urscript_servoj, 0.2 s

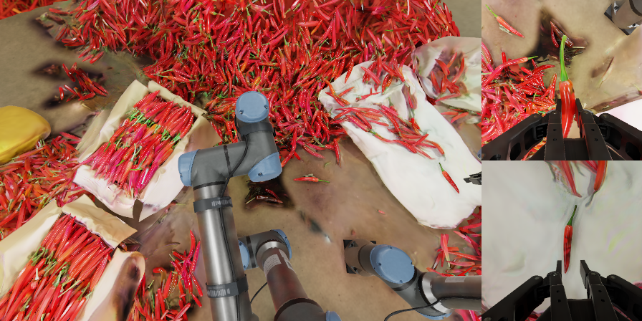R joints -131 -106 -104 -59 93 -71, 341 -737 125, 5 3 -100, 48 -88 0, 29. L joints -76 -68 -109 -94 90 155, 354 230 329, 0 0 -100, -61 79 0, 20. Camera 90 238 1050, 31 3 -95, 4 -100 -2
servoj([-2.2908, -1.8429, -1.8225, -1.0295, 1.6309, -1.2364]) # right
rq_move(171) # right
servoj([-1.3275, -1.1844, -1.8939, -1.6361, 1.5680, 2.7083]) # left
rq_move(196) # left

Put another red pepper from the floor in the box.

servoj([-1.1303, -1.1997, -1.8545, -1.6612, 1.5688, 3.1258]) # left
rq_move(198) # left
